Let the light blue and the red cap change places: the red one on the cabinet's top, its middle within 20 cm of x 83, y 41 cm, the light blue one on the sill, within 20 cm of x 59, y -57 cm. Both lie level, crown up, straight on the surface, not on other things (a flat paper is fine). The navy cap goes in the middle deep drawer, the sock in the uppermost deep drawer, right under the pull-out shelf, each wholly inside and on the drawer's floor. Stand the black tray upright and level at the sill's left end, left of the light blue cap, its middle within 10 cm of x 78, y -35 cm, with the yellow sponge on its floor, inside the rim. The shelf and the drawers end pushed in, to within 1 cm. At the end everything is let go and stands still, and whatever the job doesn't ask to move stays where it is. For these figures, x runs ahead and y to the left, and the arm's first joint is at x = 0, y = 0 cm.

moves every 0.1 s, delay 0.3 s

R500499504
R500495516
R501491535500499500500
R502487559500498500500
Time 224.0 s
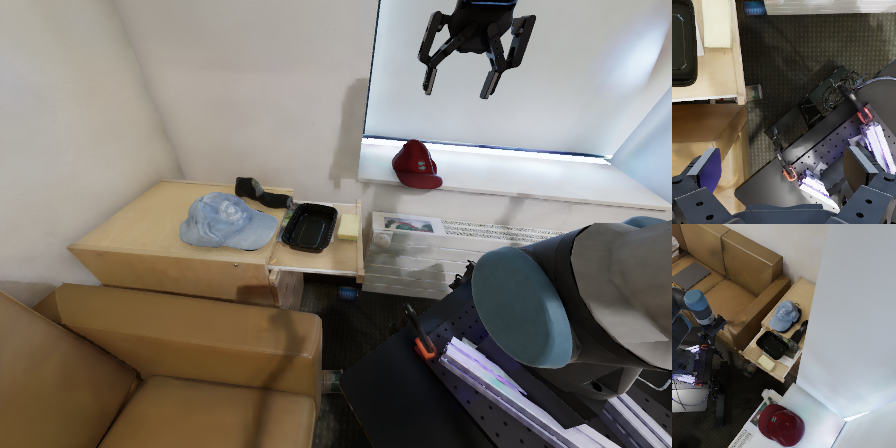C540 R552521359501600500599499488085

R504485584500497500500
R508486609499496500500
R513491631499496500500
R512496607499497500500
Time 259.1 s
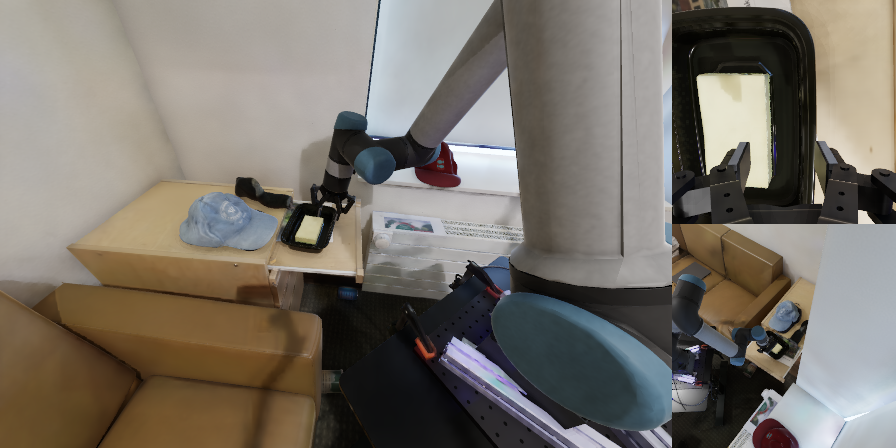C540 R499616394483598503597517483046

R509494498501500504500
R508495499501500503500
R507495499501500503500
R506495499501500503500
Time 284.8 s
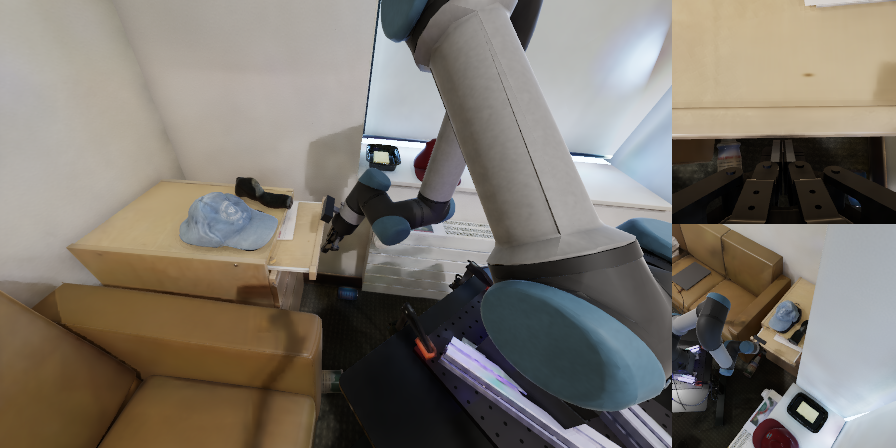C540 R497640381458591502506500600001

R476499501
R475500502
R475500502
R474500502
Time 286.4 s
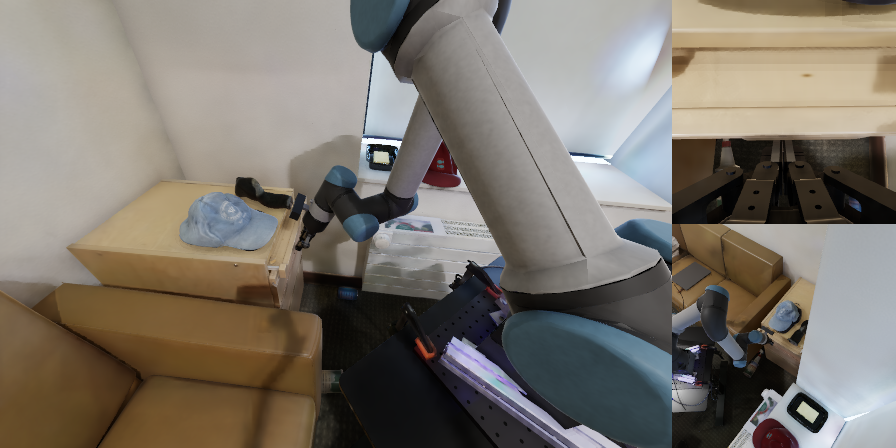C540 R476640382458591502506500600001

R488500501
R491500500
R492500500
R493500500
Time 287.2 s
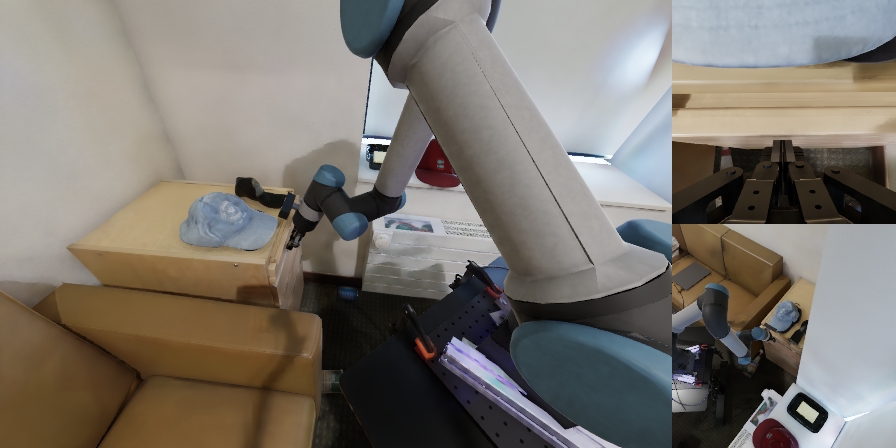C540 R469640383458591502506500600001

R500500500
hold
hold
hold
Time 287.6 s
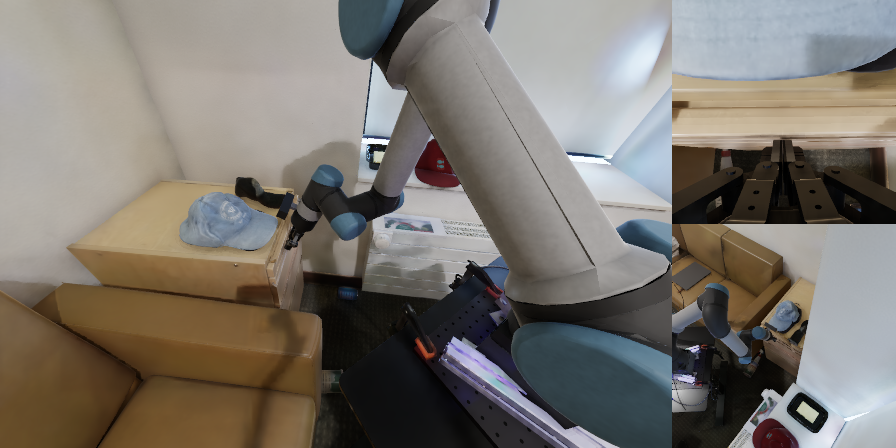C540 R468640383458591502506500600001

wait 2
R504502495500500500514
R507504491
R510506486499501501500
R513507483
R514508482499502501496
R514508483499502501490
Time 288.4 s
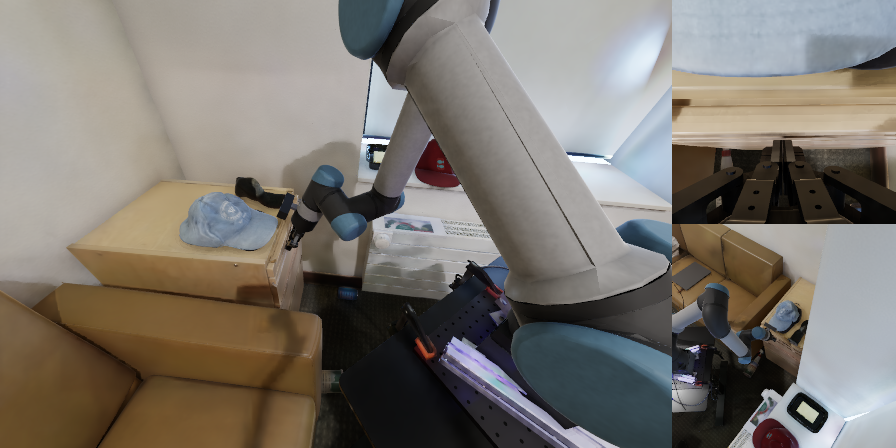C540 R468640382458591502506500600005

R511510483497504502506
R508512482495506503506
R505513483494507504512
R503515483494508504532
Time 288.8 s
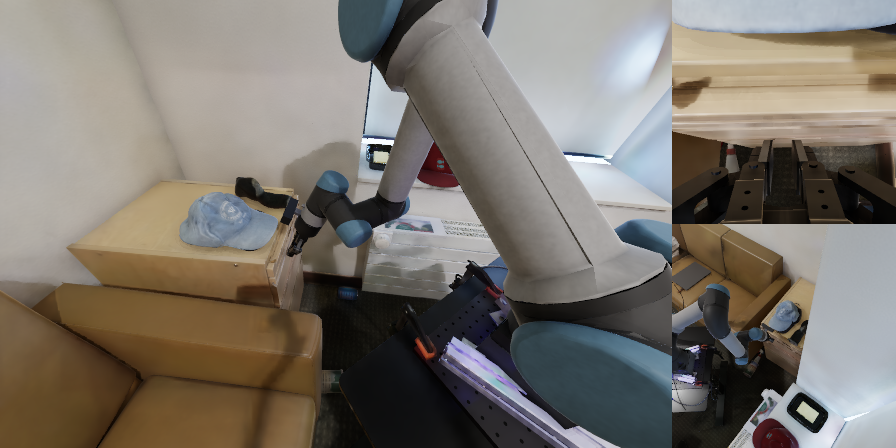C540 R471642378457590502507501600012

R502516483493509505523
R501517483493509505516
R501517483493509505532
R501516484494508505523
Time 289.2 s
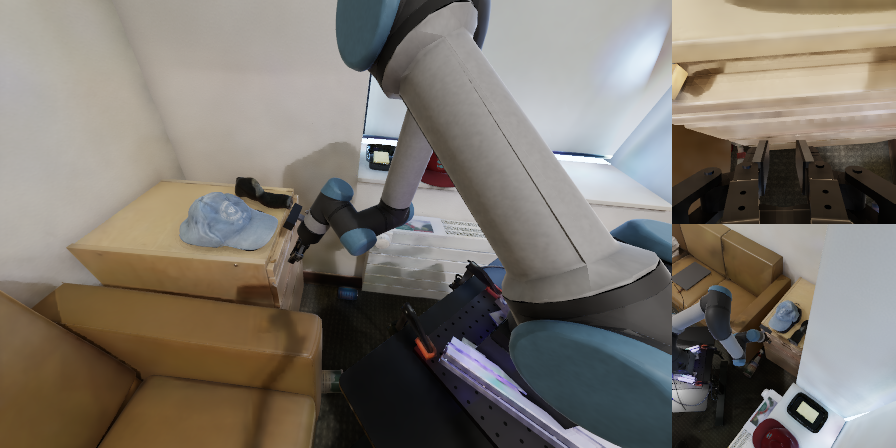C540 R472645374455589501512505599021

R501515485494508504516
R501514487495507504516
R501513488495506504523
R500512489495506503516
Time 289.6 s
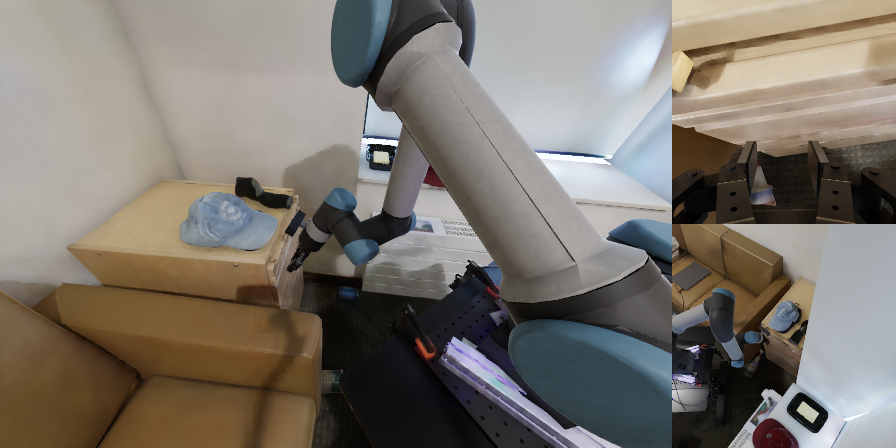C540 R472649370451587499519511598041

R500510490496505503516
R500509490496505503516
R501508491496505503508
R501508492497504502500
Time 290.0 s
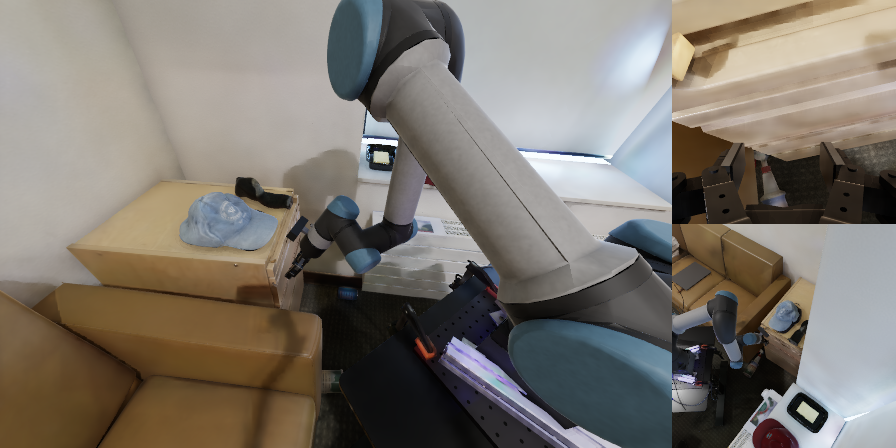C540 R472652368448586498523516596057

R501507493497504502500
R501506494498503502516
R501506494498503502516
R501505494498503501516
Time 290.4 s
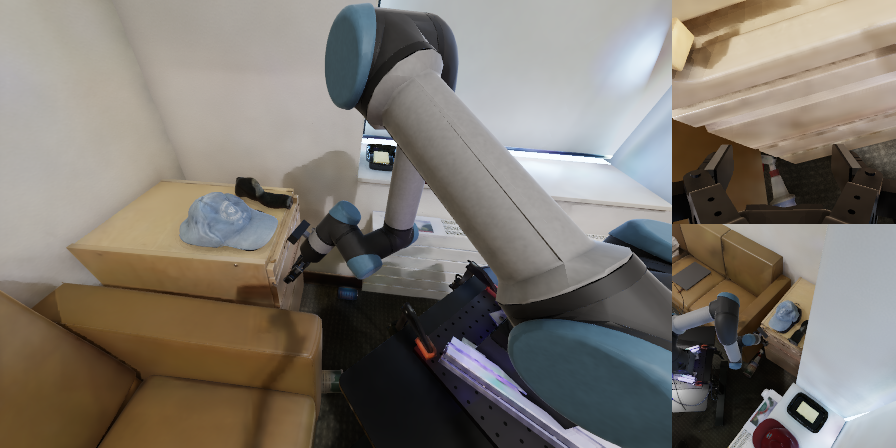C540 R472654366446584498526519594069

R501505495498502501516
R501504495498502501507
R501504495
R500504495498502501500
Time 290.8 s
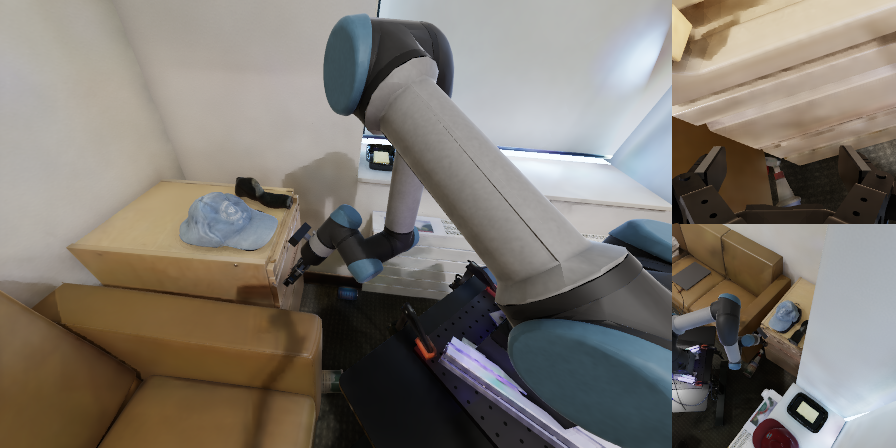C540 R472655365445584498529521593081

R500503496
R500503496
R500503496499502501500
R500503496
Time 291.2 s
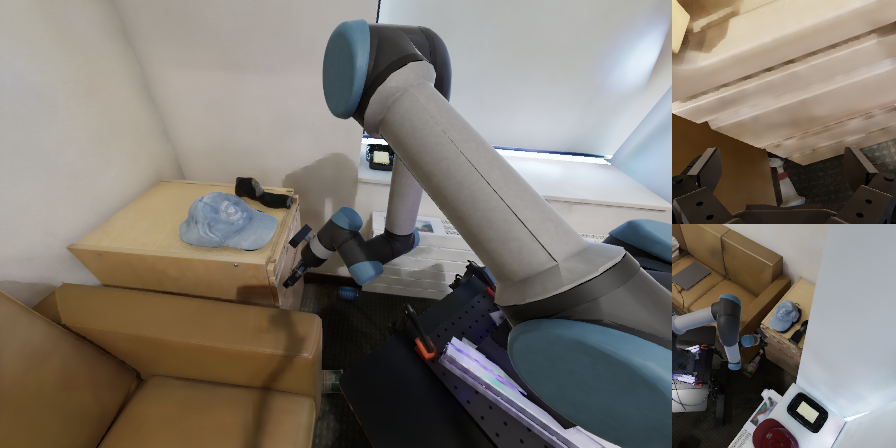C540 R472656364445583497530523593085

R500503496499502501500
R500503496
R500503496498502501500
R500503496
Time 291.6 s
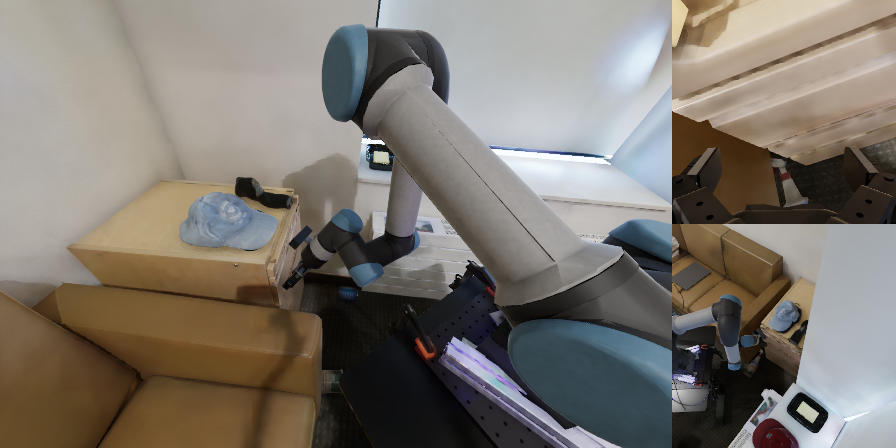C540 R472657363444583497531524592085

R500503497
R500502498
hold
hold
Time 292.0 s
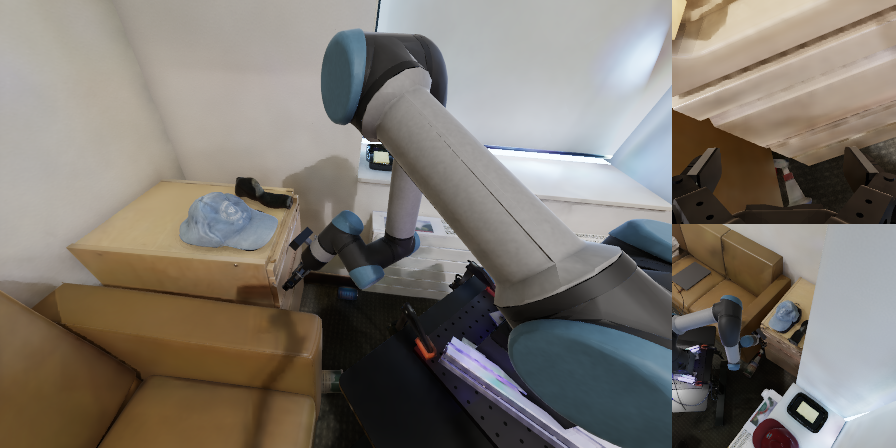C540 R472657362444582497532525591085

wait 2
R496504498
R492508497
R488512496
R485514496
R484516495
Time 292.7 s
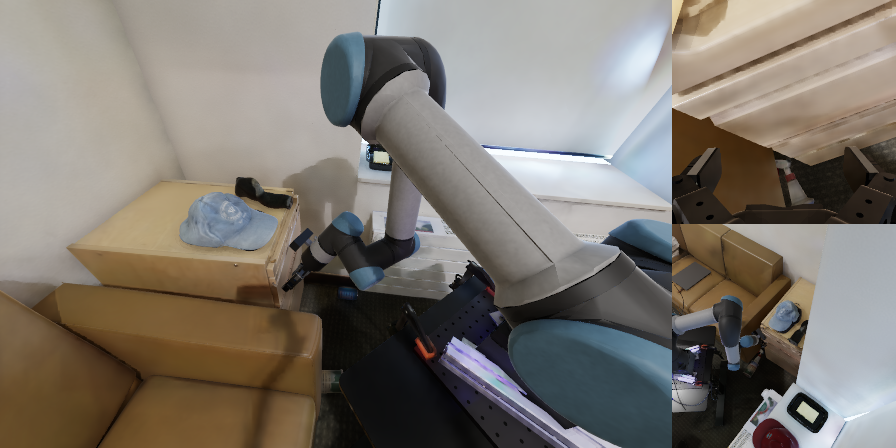C540 R472658362443582497532526591085

R483516495
R486513496
R491509501
R495505505
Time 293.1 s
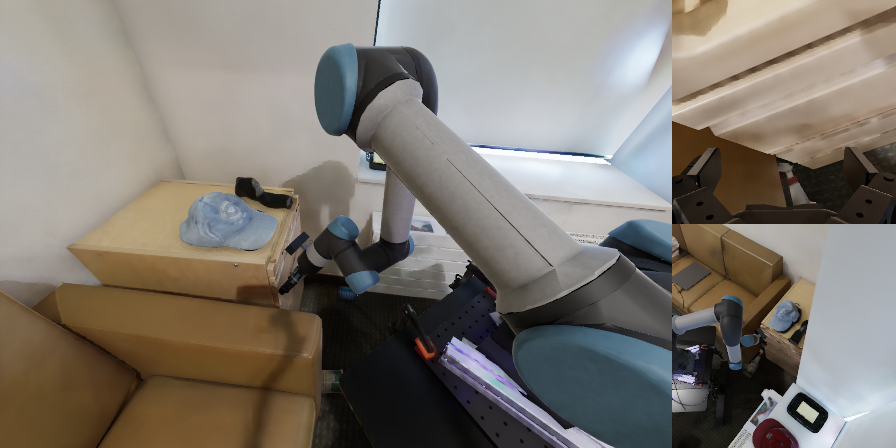C540 R469661360443582497532526591085

R498503509
R500502511
R501501510
R501501507
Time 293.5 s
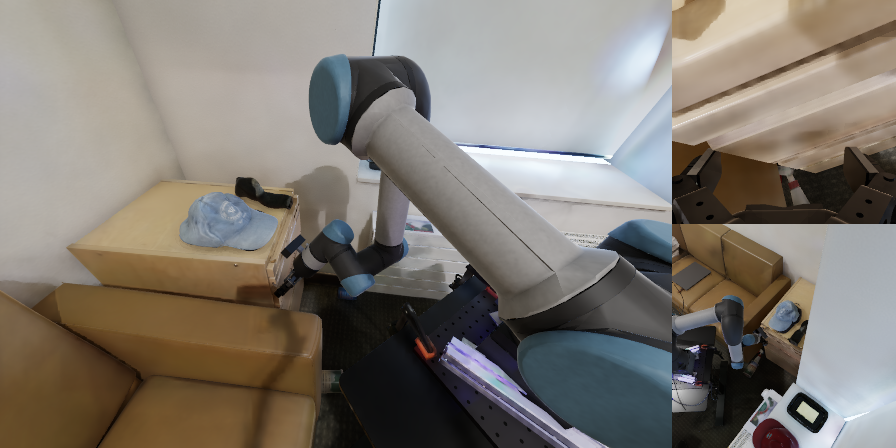C540 R466664360443582497532526591085

R507500507
R513500507
R519500506
R520500507
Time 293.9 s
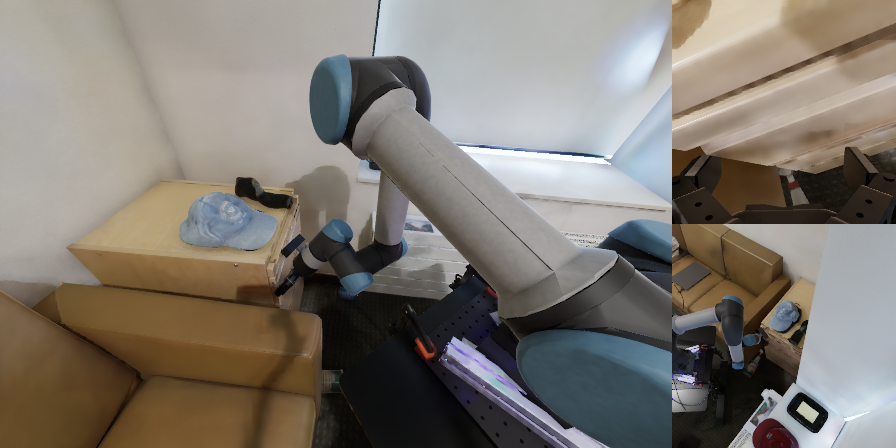C540 R465664361443582496532527591085

R522500506
R524500506
R525500506
R522500506
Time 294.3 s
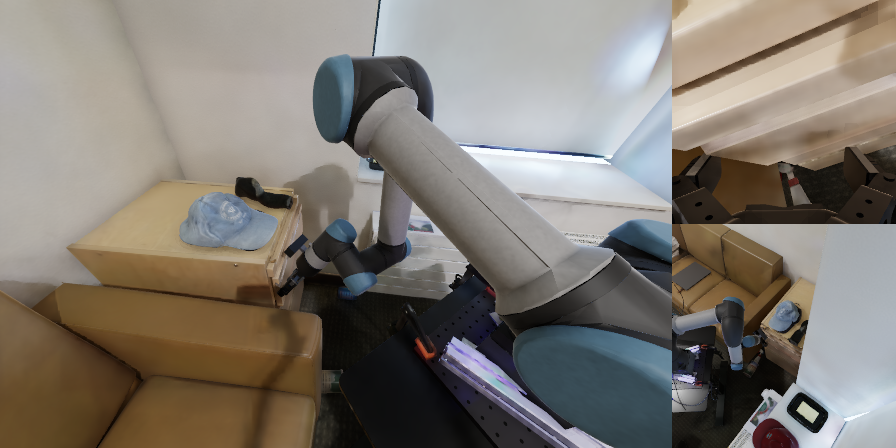C540 R468664361443582495531527591085

R523500506
R524500506
R526500506
R523500507
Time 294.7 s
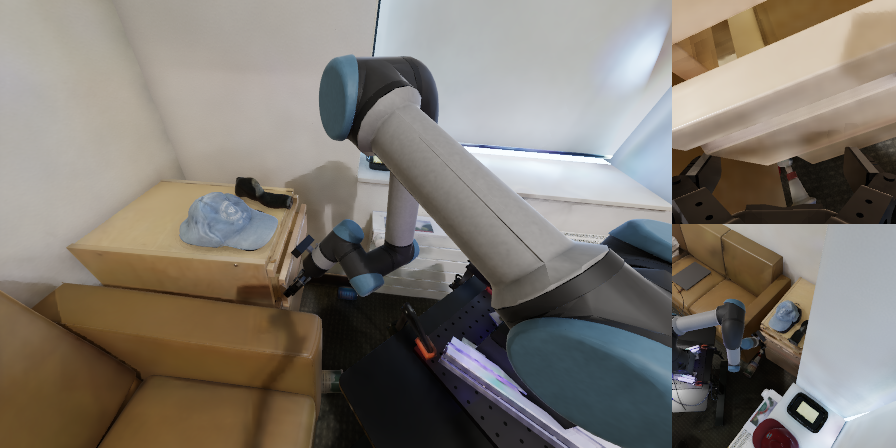C540 R473664361443582495531527591085

R517500507
R512500507
R508500502
R505500496
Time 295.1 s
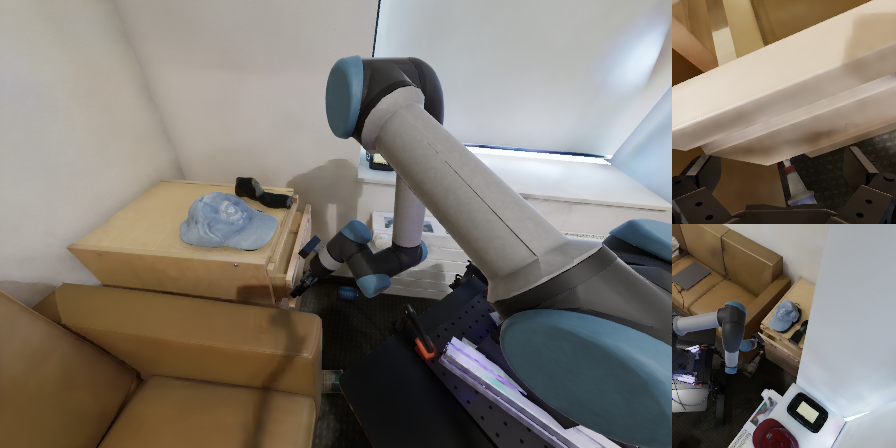C540 R478664360443582495531527591085

R504500495
R514491495498499493500
R523482496495497486500
R522471503500495486483
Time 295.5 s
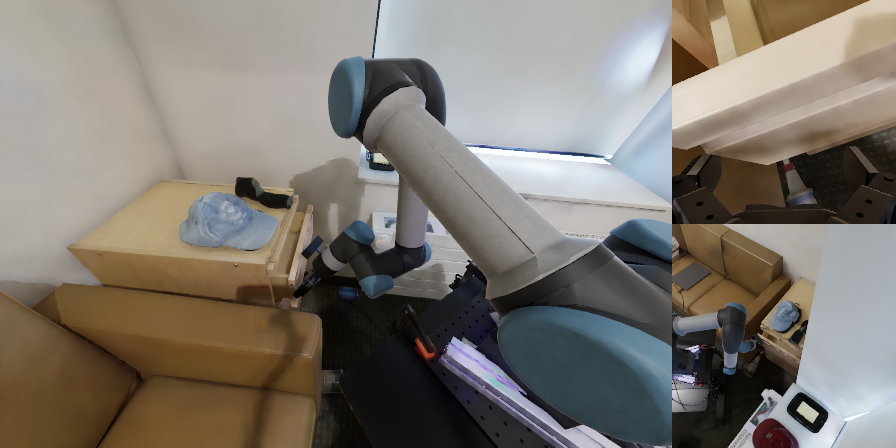C540 R480664360443582496532527591085

R517463510506494489483
R510457516511493494465
R504455520515493497465
R500454522517493499460
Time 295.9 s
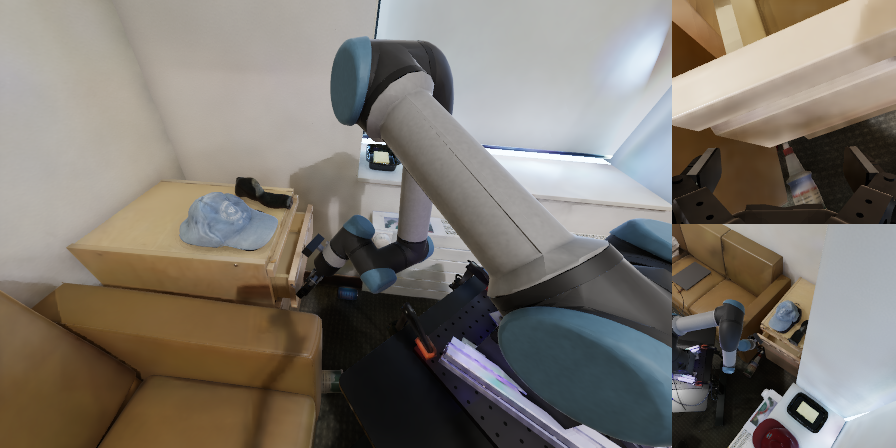C540 R484661359449586494532526591085

R498453524518493500464
R488455526517491502460
R478457529516488503465
R475466525512489504460
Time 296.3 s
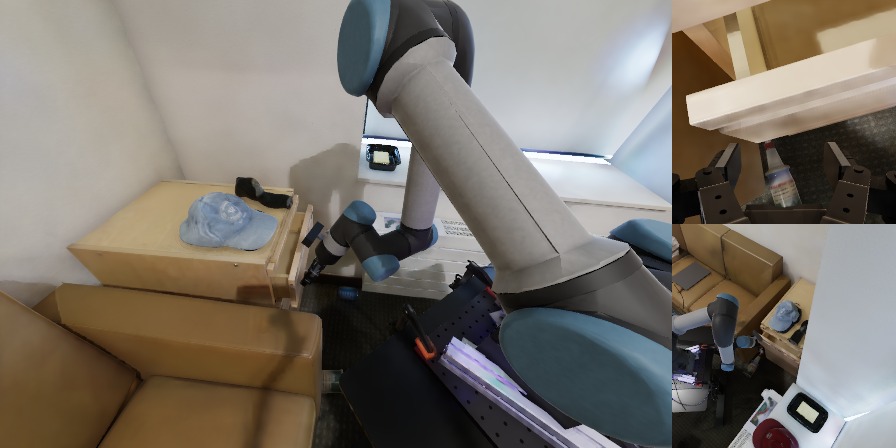C540 R485652363453588499528516594058

R476475520508490503467
R479483515505492503476
R482488512503493502484
R484491509502494502493
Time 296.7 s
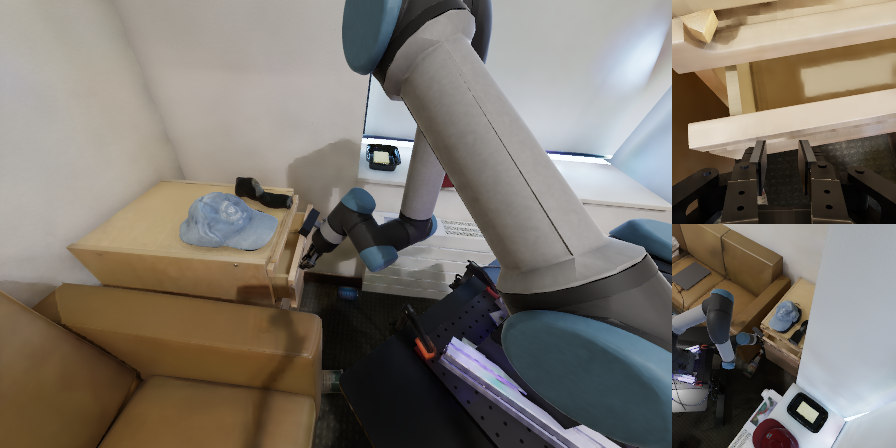C540 R482642369451587507520503598020

R486493508501495501500
R487494507501496501500
R488494506501496501500
R489494506501497501499
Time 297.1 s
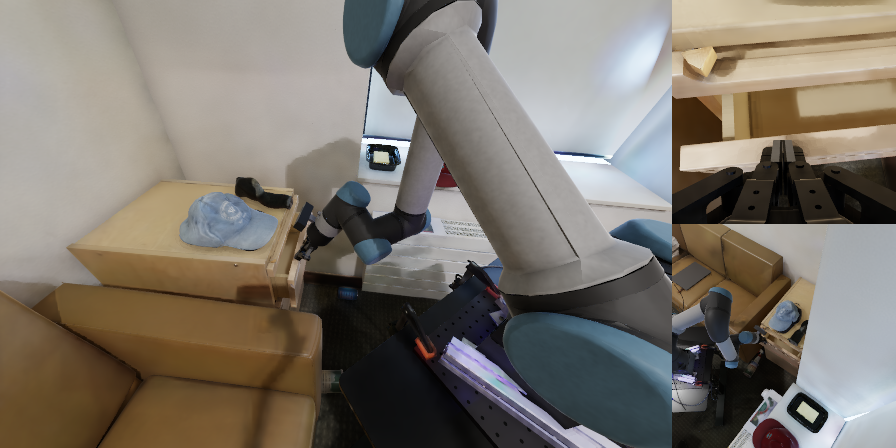C540 R477639372448585507514501599001

R490495505500497501499
R491495505
R492495505500498501499
R493495504
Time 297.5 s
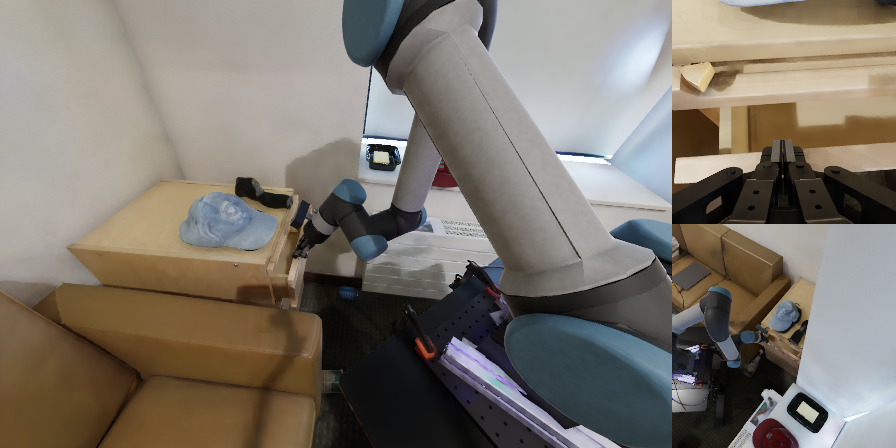C540 R474639373448585505511501599001

R494495504501498501499
R494495504
R494495504
R495495503501498500499
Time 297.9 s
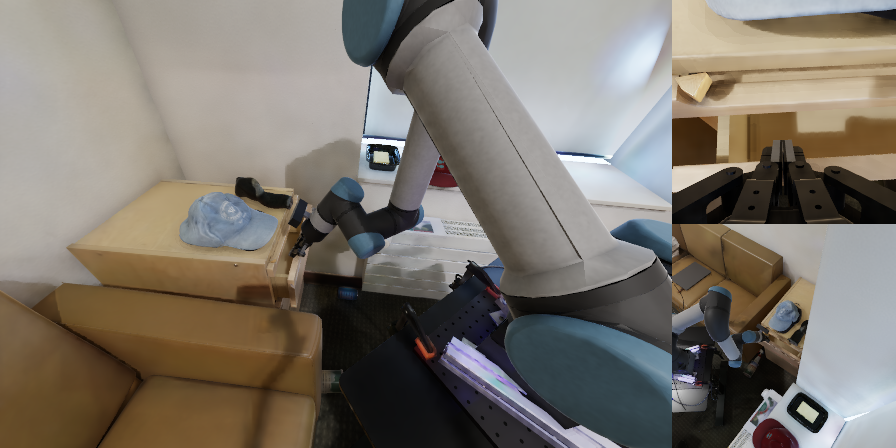C540 R473639374447585504510501600001

R495495503
R495495503501498500499
R495496503
R495496503501498501499
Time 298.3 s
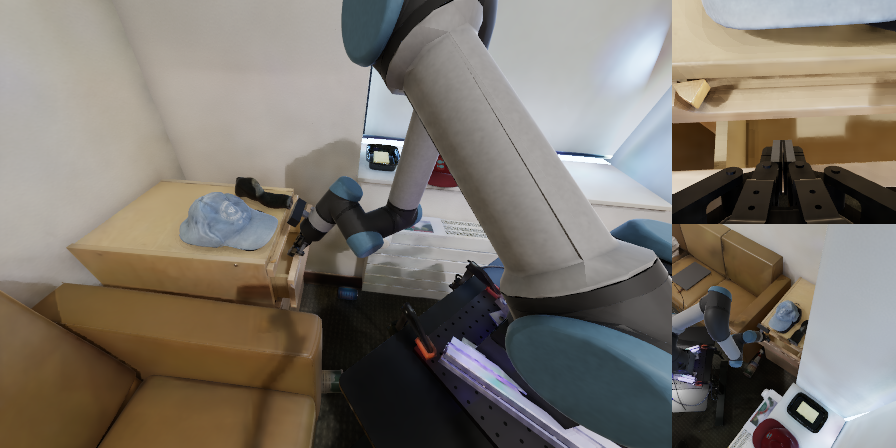C540 R472638375447584504508501600001

R495496503
R495496503
R495496503500498501499
R496497503
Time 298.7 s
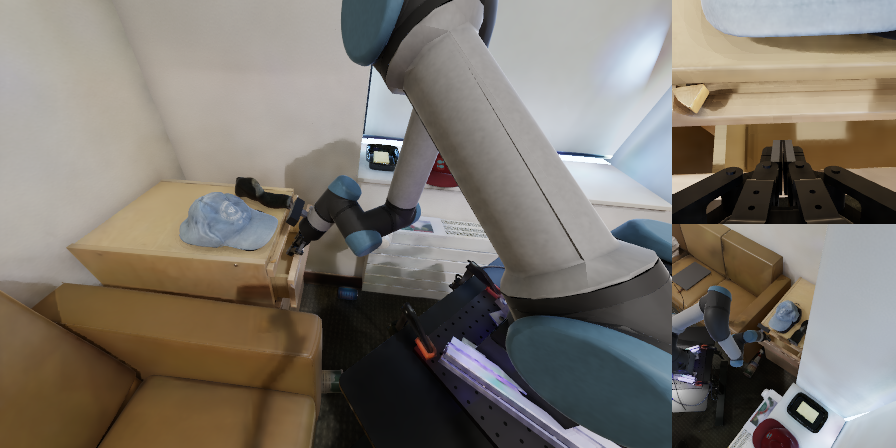C540 R471638375446584504507500600001

R497497502
R498497502
R498497502
R499497502
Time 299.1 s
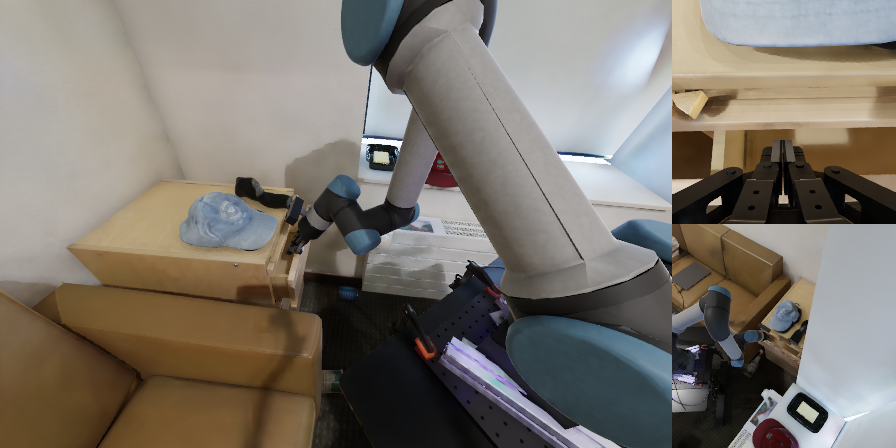C540 R470638375446584503506500600001

R499497502
R499497501
R500498501
hold
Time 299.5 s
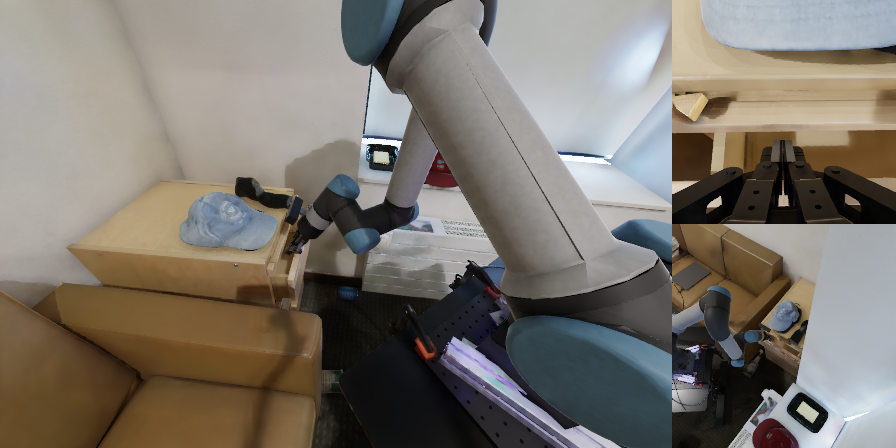C540 R469638375446584502505501600001

hold
hold
hold
hold
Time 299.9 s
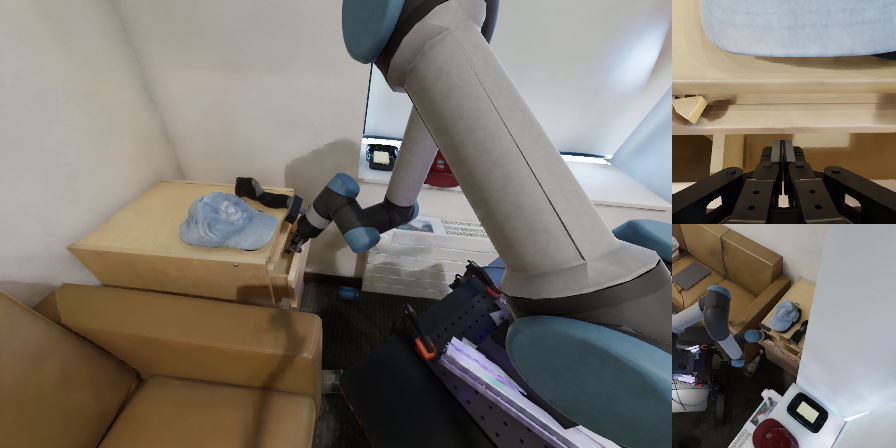C540 R469637376446584503505500600001

R500507500
R500513500
R499519499
R499523499
R499523499
R499518499
R500513499
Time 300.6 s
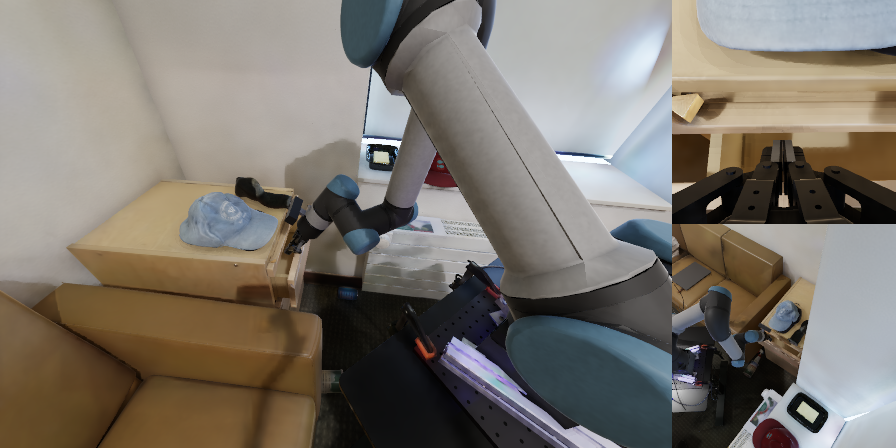C540 R469639376445584503505500600001

R506509498500500498499
R512507497500500496499
R518506497499500495499
R522506497499500494499
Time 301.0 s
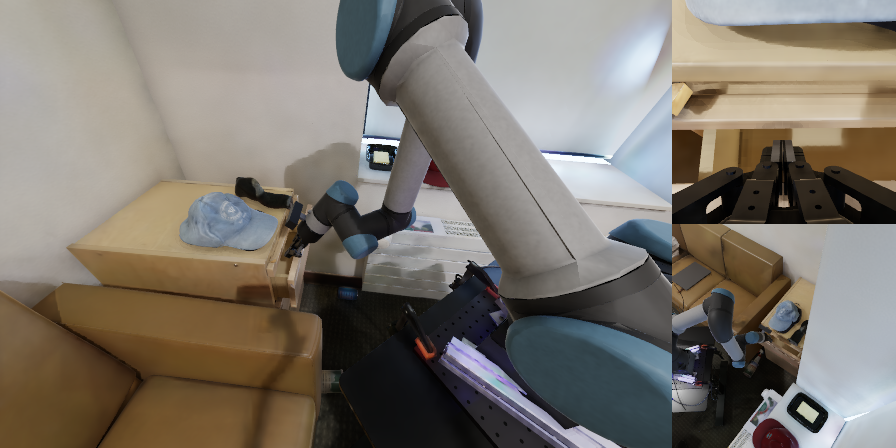C540 R469642376445584503505500600001

R524505497499500494499
R526505497499500494499
R527505497499500493499
R522504497499500494499
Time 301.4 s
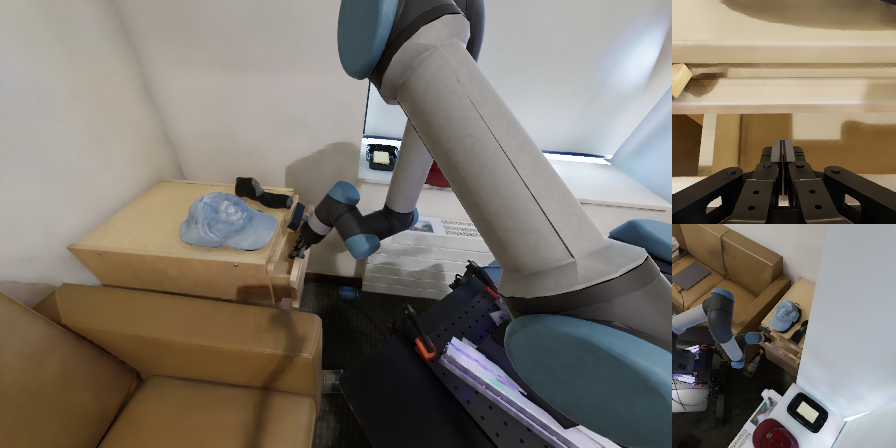C540 R472643376448585503505500600001

R522504497499500494499
R523504497499500494499
R524504497499500493499
R526504497499500492499
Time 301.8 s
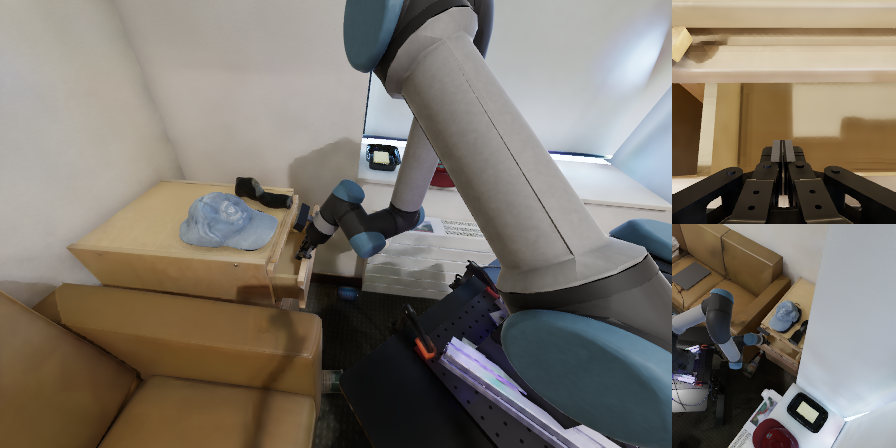C540 R478644376452588503505500600001

R527504497499500492499
R527504497499500492499
R526504497499500492499
R526504497499500492499
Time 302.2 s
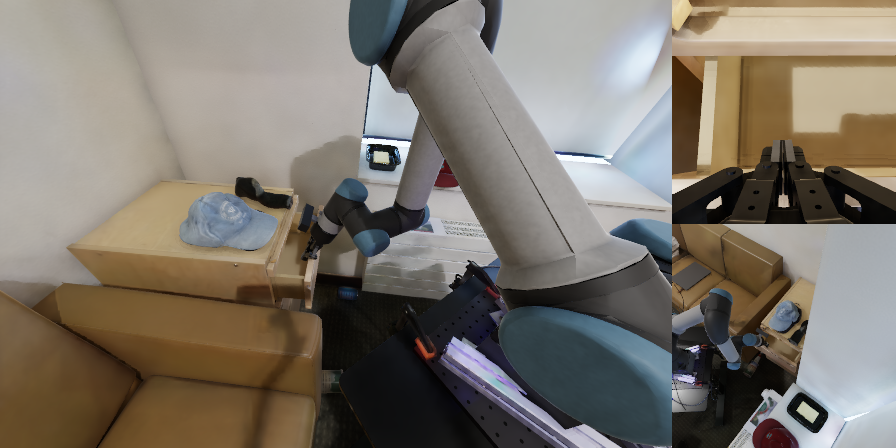C540 R482644376456590502505500600001

R526503497499500491499
R527503497499500490499
R527503497499500490499
R528503497499500490499
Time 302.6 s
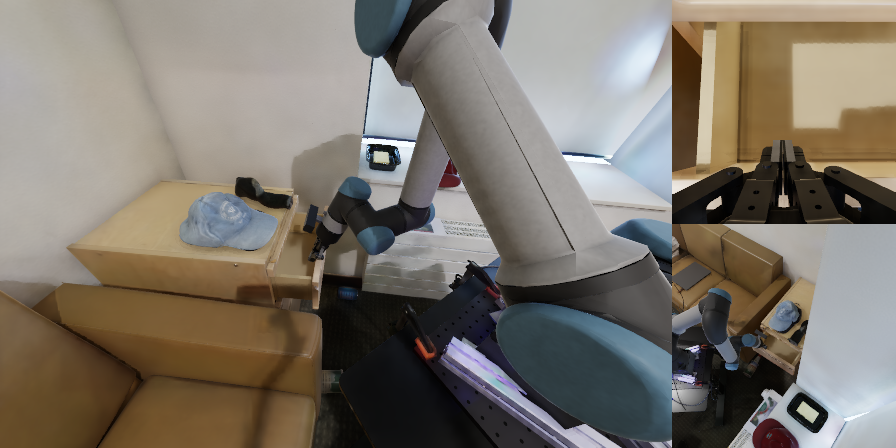C540 R489645375462592502505500600001

R528503497499500490499
R524503497499500491499
R524503497499500491499
R524502497499500491499
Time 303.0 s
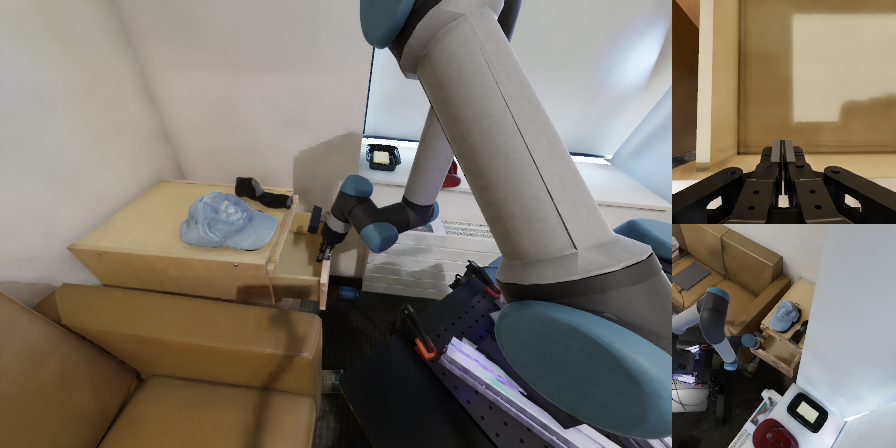C540 R495645375469595502505500600001

R525502497499500491499
R526502497499500490499
R527502497499500490499
R527502497499500490499
